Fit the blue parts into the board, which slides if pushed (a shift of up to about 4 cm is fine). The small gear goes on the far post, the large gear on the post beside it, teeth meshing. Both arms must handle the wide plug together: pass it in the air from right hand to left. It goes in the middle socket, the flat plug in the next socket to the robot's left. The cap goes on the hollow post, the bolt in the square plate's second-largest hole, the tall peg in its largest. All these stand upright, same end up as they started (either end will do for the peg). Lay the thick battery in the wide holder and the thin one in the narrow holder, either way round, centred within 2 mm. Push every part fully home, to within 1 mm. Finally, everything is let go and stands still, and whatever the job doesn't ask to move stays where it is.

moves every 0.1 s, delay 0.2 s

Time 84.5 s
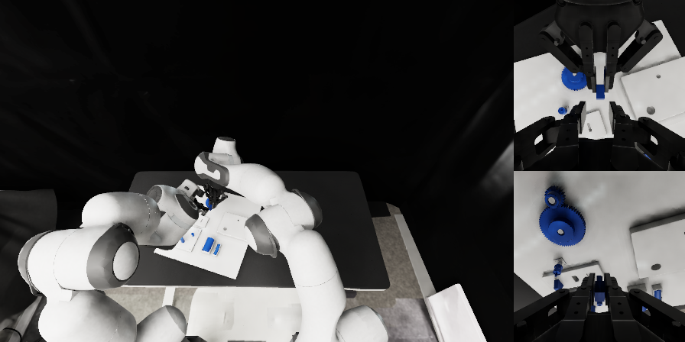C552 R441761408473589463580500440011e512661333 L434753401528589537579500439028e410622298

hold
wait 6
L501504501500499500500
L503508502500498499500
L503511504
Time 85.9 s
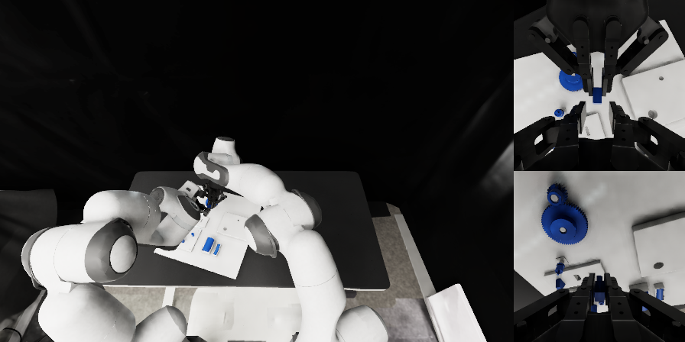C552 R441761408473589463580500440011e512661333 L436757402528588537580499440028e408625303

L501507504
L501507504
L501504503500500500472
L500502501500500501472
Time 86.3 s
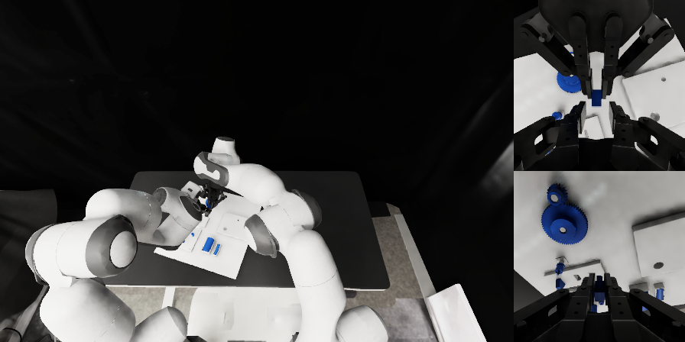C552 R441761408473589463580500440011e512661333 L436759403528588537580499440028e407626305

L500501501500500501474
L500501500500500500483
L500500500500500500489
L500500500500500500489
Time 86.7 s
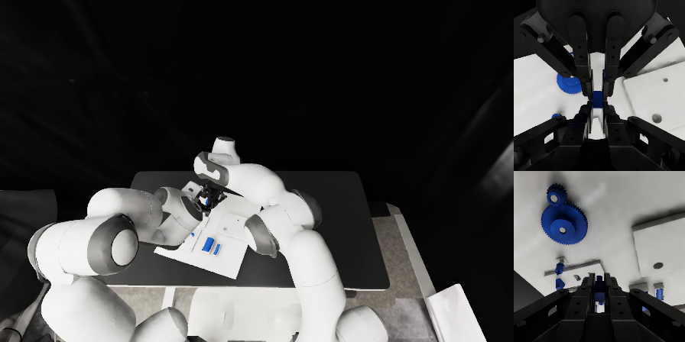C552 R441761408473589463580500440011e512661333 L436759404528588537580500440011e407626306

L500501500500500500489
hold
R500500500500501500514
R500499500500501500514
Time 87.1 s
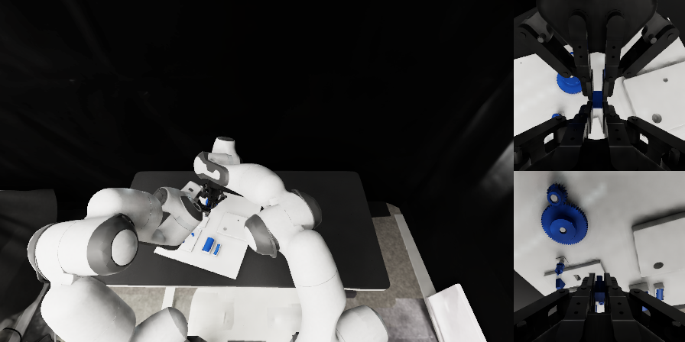C552 R441761408473589463580500440011e512661333 L436759404528588537580500440011e407626306

R502494502500501500514
R504490503500500500506
R507482507 L495502499501497500490
R508478509 L491504497500495500490
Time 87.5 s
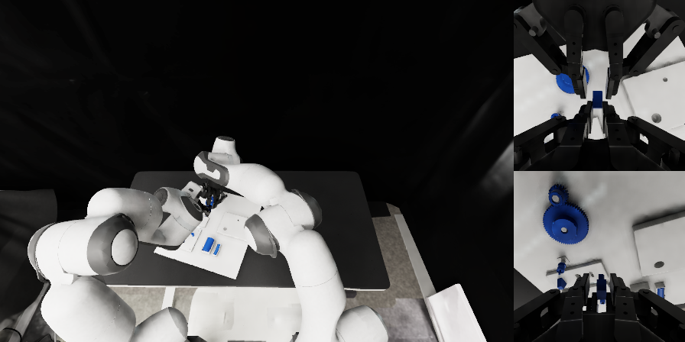C552 R441759409472589463579500439025e512660333 L436760403528588537580500440011e406627306

R513477508 L484508493500493500490
R517479506 L480509492500491500490
R522483503 L477512491501490501490
R524485501 L478514490500490500490
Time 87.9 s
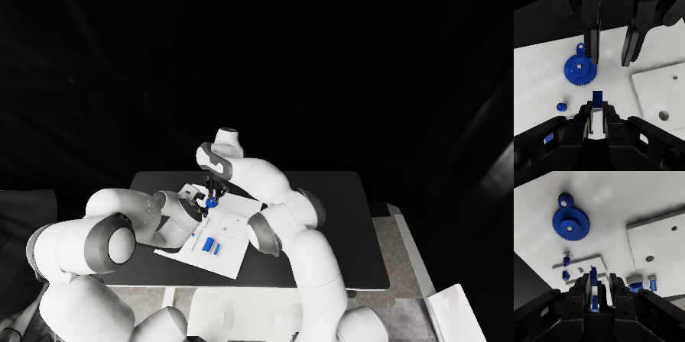C552 R446749412472589463579500439025e515657333 L430762402524588540586500450011e403628307

R524487499500500500540 L481513492500491500490
R521489498500500500540 L485511494500493500490
R516493498500499500540 L492507497501495500490
R513496498500499499540 L497505498501496500490
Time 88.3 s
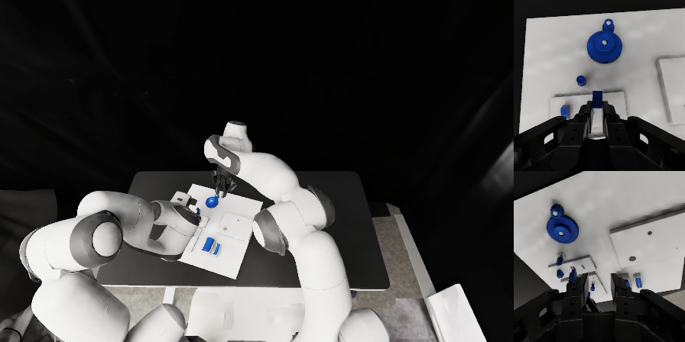C552 R455743413472589463579500439036e519652331 L421768398518589543592500462011e395632310

R512497498500500499540 L497504499500496500490
R511496498500500500533 L499504499500497500490
R510496499500500500524 L499503500
R507497499500500500516 L499502500500498500490
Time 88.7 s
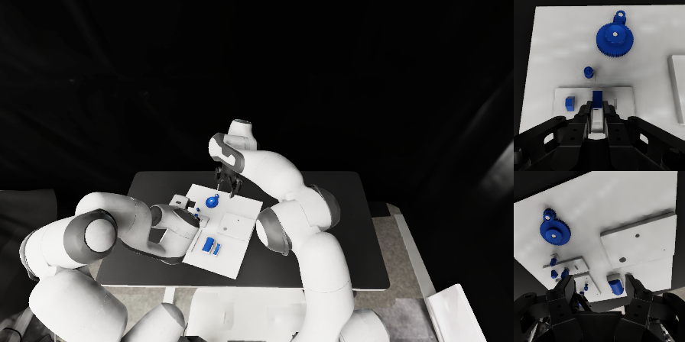C552 R459742412472589463580500440069e521650330 L420770398515589544594500467011e392635312

R506498498499500500508
R507498498
R509497499
R506498499
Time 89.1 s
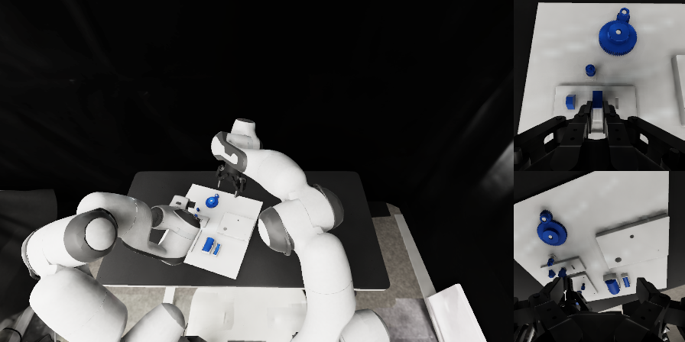C552 R462741412472588463580500439085e522648329 L420771398515589544595500468011e391636312

R502499499
hold
hold
hold
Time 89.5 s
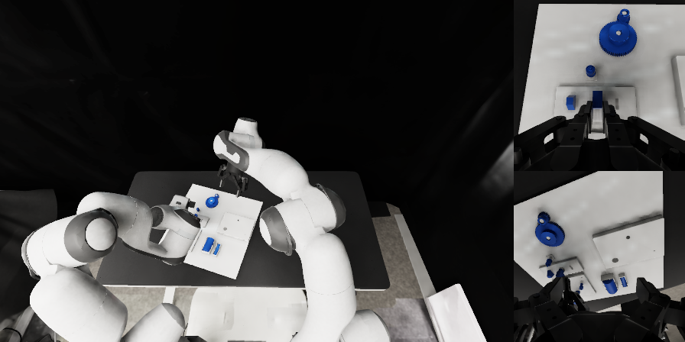C552 R463740412472588462580500439085e523648329 L419771398514589544595500468011e391636312

hold
L500501500
L500502500
L499504500
L500505501
L500505501
L500504502
L499504501
L499504501
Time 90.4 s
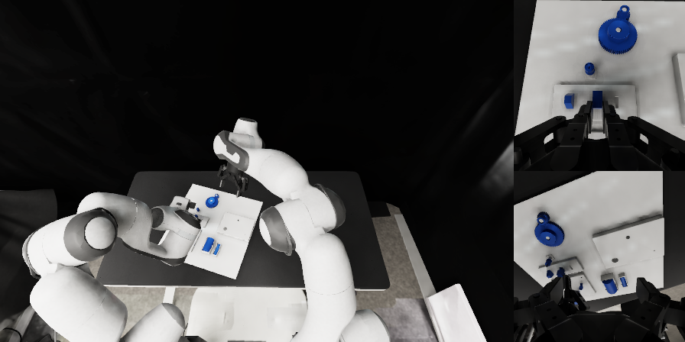C552 R463740412472588462580500439085e523648329 L420773397514589544595500468011e390637313

L500504501
L500504501
L499504501
L499505501
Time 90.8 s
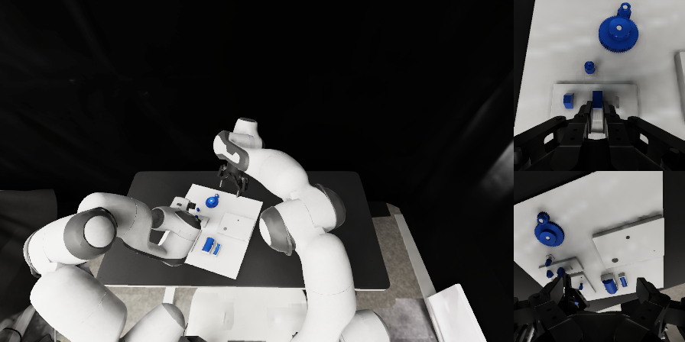C552 R463740412472588462580500439085e523648329 L420774397515589544595500468011e389638314

L499505501
L500505500
L500500500
hold
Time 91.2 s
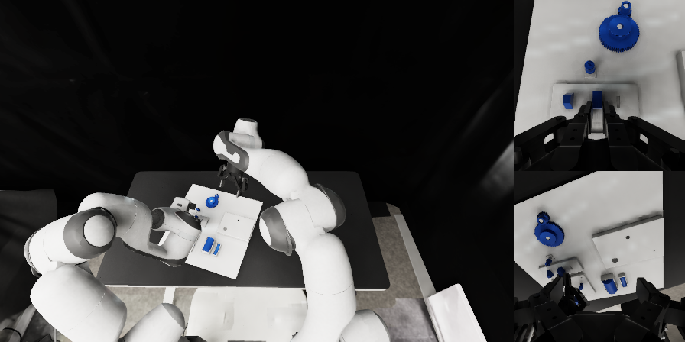C552 R463740412472588462580500439085e523648329 L419774398514589544595501468011e389639315

hold
hold
hold
L500500500500500500514
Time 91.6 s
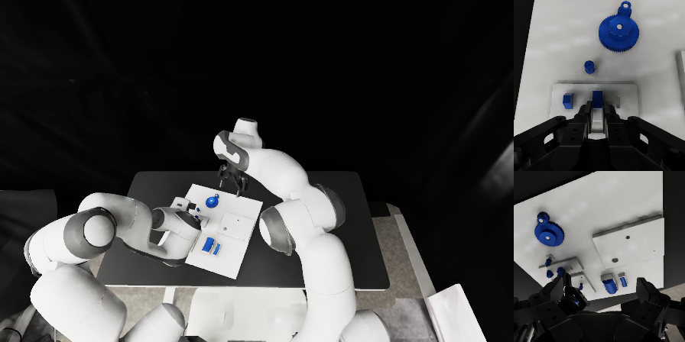C552 R463740412472588462580500439085e523648329 L419774398514589544595500468011e389639315

L500500500500500500512
L500494500500500500512
L500489500
L500479498
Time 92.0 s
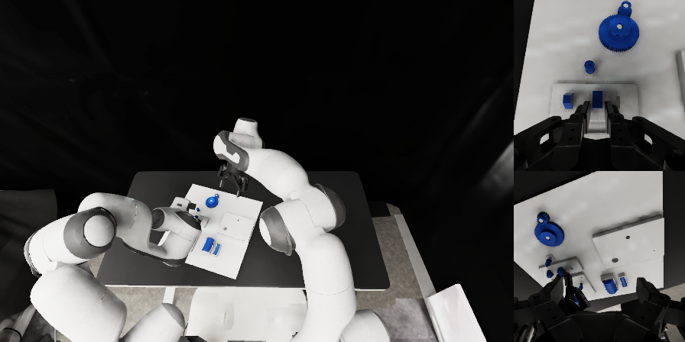C552 R463740412472588462580500439085e523648329 L419774398514589544595500468023e390637313

L500475496
L499470493
L499469492
L499468491500500500540
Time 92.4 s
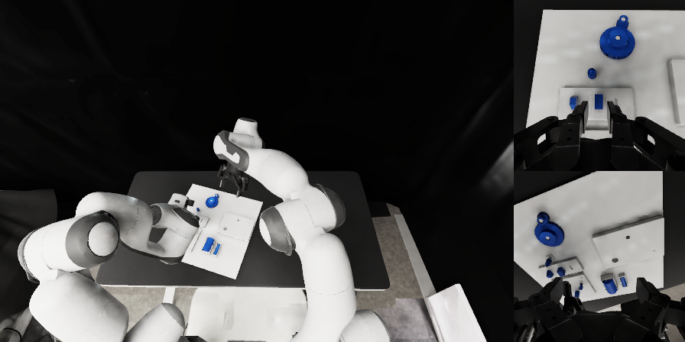C552 R463740412472588462580500439085e523648329 L419764397514588544595501468023e398629306

L499468491500500500540
L499471492500500500540
L499474492500500500540
L499480494500500500540
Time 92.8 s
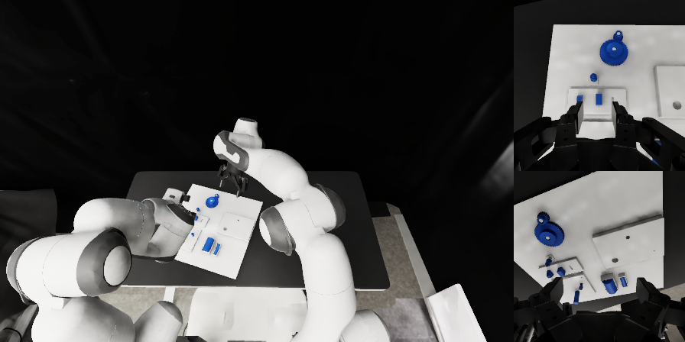C552 R463740412472588462580500439085e523648329 L418751394514588545595501469042e412620292

L499485495500501500534
L500494498499501500526
L499500499499500500518
L499502500500500500510
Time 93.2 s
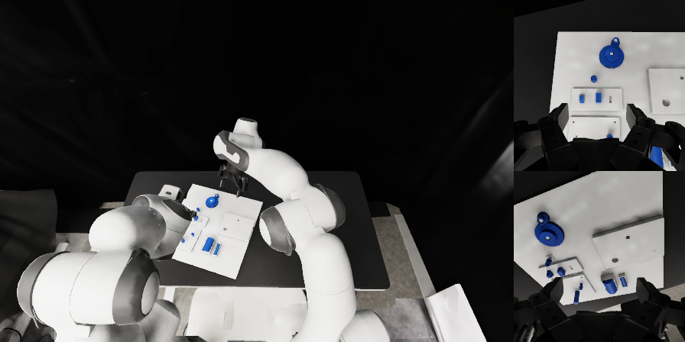C552 R463740412472588462580500439085e523648329 L418744392514588545595501468075e425617284

hold
hold
hold
hold
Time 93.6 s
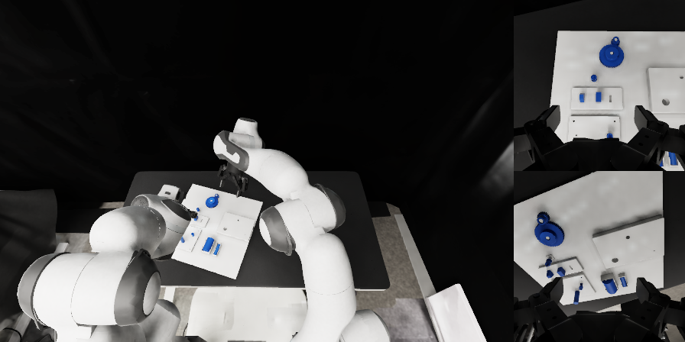C552 R463740412472588462580500439085e523648329 L418744392514588544595501468085e425617283

hold
hold
hold
hold
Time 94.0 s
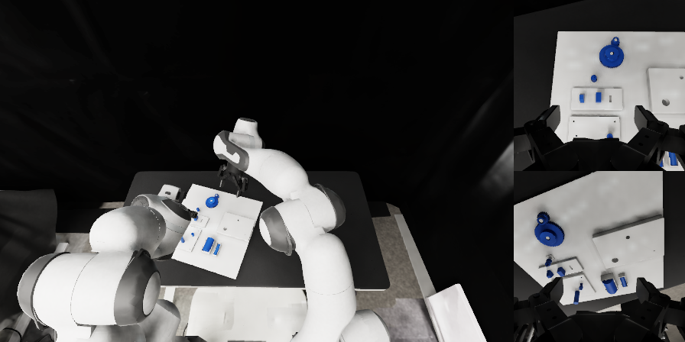C552 R463740412472588462580500439085e523648329 L418744392514588545595501468085e425617283

hold
hold
hold
hold
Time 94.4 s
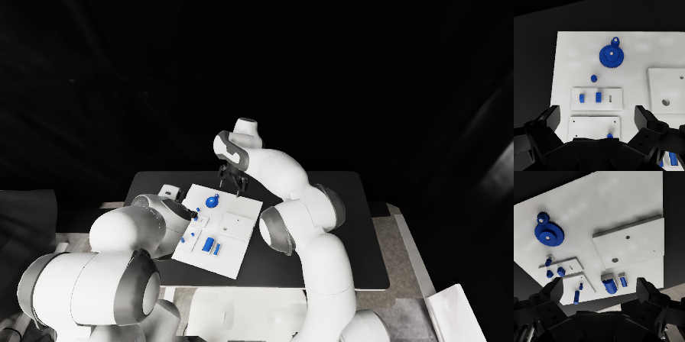C552 R463740412472588462580500439085e523648329 L418744392514588545595501468085e425617283

hold
hold
hold
hold
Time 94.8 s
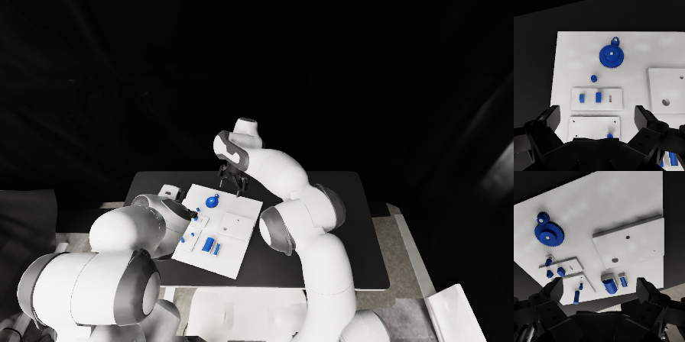C552 R463740412472588462580500439085e523648329 L418744392514588545595501468085e425617283

done
